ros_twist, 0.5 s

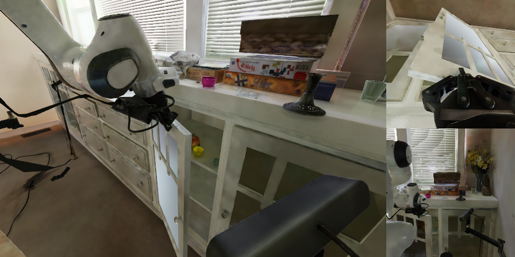R 539 -73 -123, 43 -4 -90, 13 99 1, 0. Camera 116 -371 136, 81 38 -46, 44 -90 3

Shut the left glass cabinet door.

twist: {linear: {x: 0.098, y: -0.055, z: -0.013}, angular: {x: -0.04, y: -0.21, z: -0.06}}
gripper: {position: 0.000}
